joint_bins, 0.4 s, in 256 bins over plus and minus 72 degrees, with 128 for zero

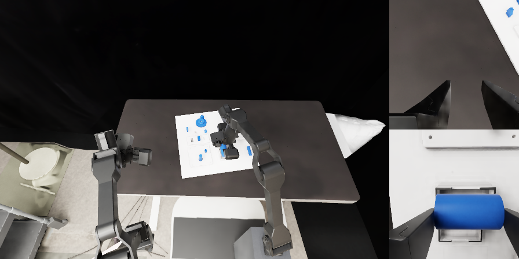R joints 20 129 110 -70 -8 -80, 406 -82 68, -3 13 -99, 99 17 -1, 55. L joints 19 67 59 -44 18 21, 309 301 209, 66 -10 -75, -14 -99 0, 27. Camera -95 24 945, 57 4 -82, 3 -100 -3

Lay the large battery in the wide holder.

128 129 125 132 128 128 152 128 128 128 128 128 128 79
